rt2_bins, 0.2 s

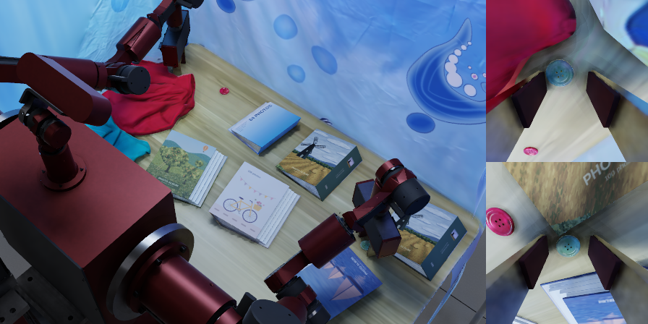R 505 -327 16, 2 0 -100, -56 -83 -1, 46. L 644 436 13, 0 0 -100, 85 53 0, 44. Camera -256 -593 1300, 46 40 -79, 65 -76 0

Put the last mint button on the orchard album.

0 128 128 129 128 127 128 137 128 128 128 128 128 128 138
